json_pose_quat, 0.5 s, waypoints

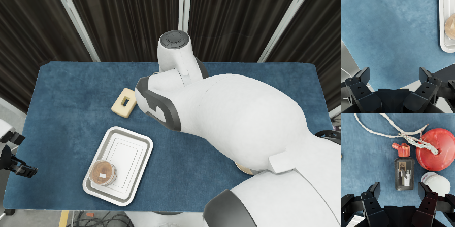R 567 -5 84, -2 0 -100, 3 -100 0, 65. L 307 444 150, 0 -1 -100, -44 -90 1, 85. Camera 208 -16 859, 37 3 -93, 4 -100 -1
{"right": {"position": [0.567, -0.005, 0.084], "rotation": [0.002, 1.000, 0.015, -0.009], "gripper": 0.065}, "left": {"position": [0.307, 0.444, 0.150], "rotation": [0.003, 0.974, -0.225, 0.000], "gripper": 0.085}}

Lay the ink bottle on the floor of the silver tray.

{"right": {"position": [0.588, -0.020, 0.075], "rotation": [-0.002, 1.000, 0.020, -0.002]}, "left": {"rotation": [0.002, 0.974, -0.225, 0.000]}}
